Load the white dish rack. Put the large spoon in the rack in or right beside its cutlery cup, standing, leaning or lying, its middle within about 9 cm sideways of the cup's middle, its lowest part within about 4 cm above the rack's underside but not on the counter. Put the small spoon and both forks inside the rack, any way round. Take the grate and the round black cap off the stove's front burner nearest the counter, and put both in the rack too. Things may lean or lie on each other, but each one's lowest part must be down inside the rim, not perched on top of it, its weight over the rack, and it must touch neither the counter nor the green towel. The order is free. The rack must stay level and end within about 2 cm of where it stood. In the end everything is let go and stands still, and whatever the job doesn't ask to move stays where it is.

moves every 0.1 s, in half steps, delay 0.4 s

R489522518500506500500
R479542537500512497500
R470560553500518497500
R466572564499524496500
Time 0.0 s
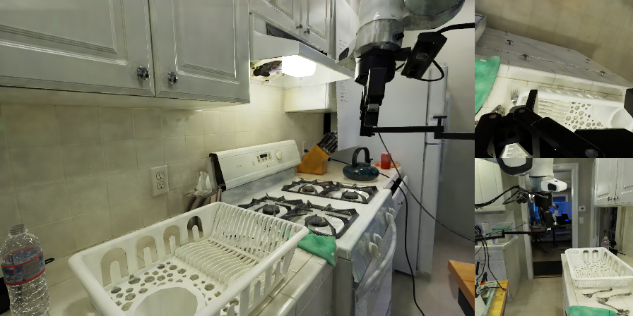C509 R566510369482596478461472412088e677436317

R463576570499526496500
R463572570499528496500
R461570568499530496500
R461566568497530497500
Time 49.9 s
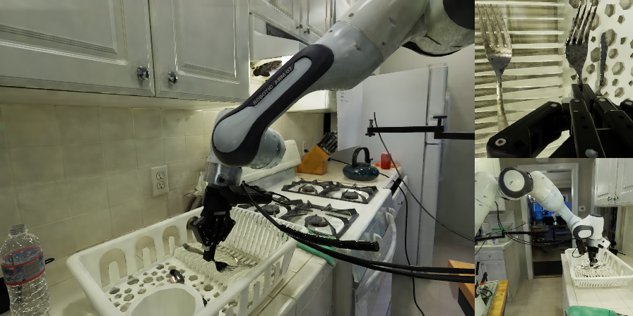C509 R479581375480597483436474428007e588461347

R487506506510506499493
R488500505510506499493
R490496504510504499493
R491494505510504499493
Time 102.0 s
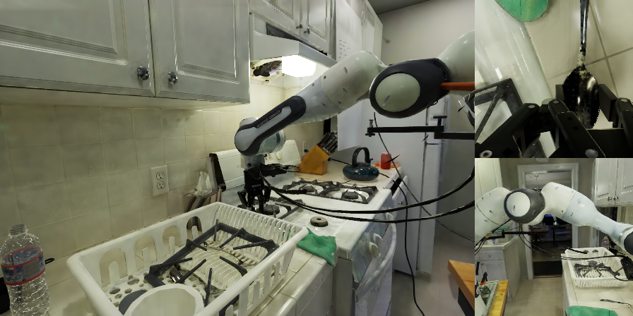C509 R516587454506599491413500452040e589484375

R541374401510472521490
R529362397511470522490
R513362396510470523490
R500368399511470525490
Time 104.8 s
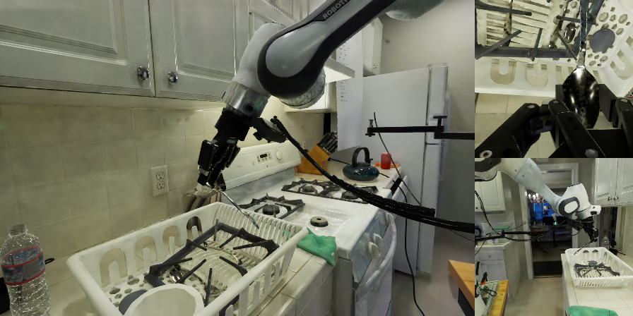C509 R479534378453588507460486410040e613439337

R437486425509488519490
R434486428510488521490
R431488427510488521490
R427488426510488521490
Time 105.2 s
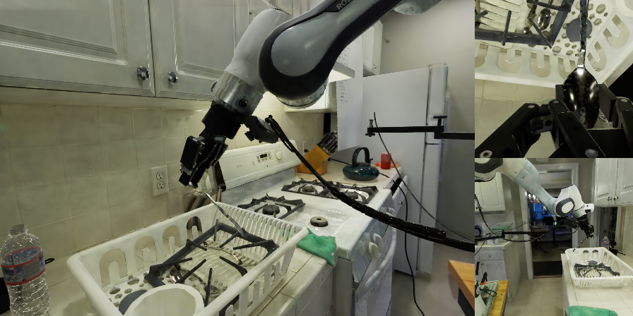C509 R472531366447584507467487406040e612439334

R425488427510488521490
R424494428511486522490
R424502428513484524490
R427508431513484524490
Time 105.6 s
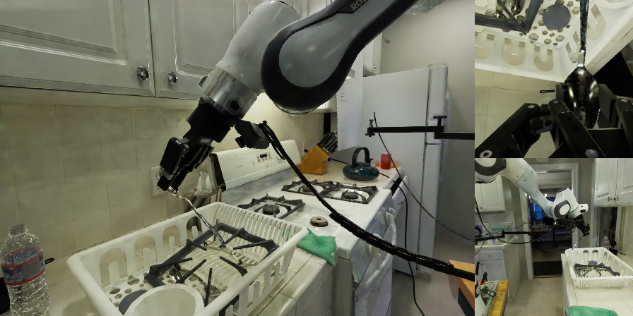C509 R465529354440580507475489404040e609440332

R435530438511482525490
R443548441512482526490
R451558450514482525490
R471572464513484521490
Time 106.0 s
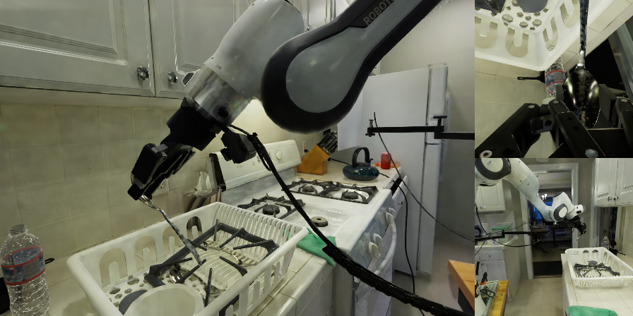C509 R457529342433574506483492402040e604443329

R489578478510488518490
R501574489508490515490
R506552498506492510490
R510542499507494508490
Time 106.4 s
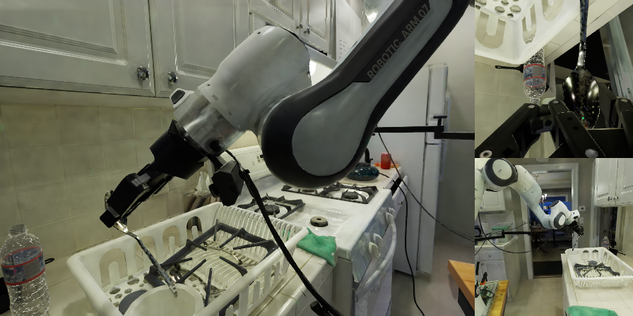C509 R451537333425567503492496400040e597448327

R511532501505496506490
R511528501505496506490
R513526499505498506490
R511522501504498505490
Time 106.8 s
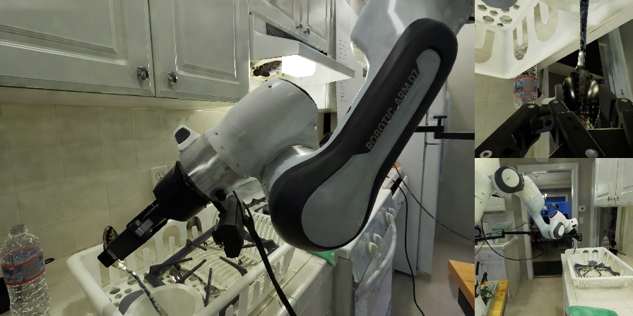C509 R451549330423563502496498400040e590454326

R508518501502498506490
R507514502502498506490
R507512502502498506490
R507512502502498506490
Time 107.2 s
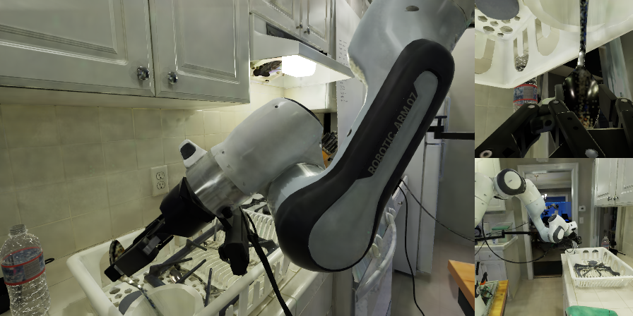C509 R453554330422563502497499400040e588456325

R507512502502498506490
R505506503502500506490
R503502503
R501496504
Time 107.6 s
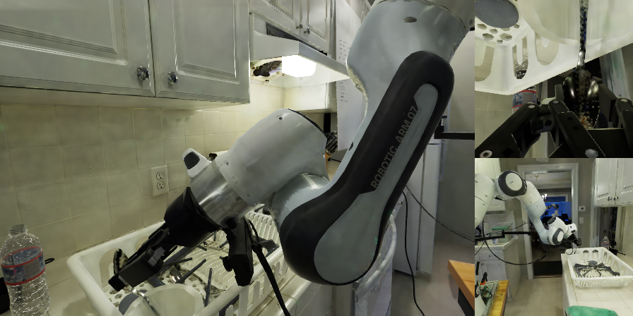C509 R454557330422563502497499400040e587457325

R500494503
R500492503
R501492502
R501496502
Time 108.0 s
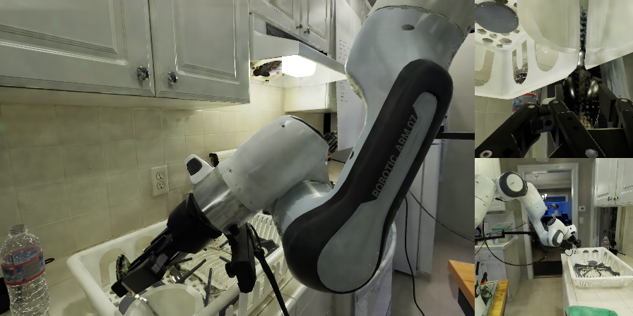C509 R454559330422563502497499400040e586458325

hold
hold
hold
hold
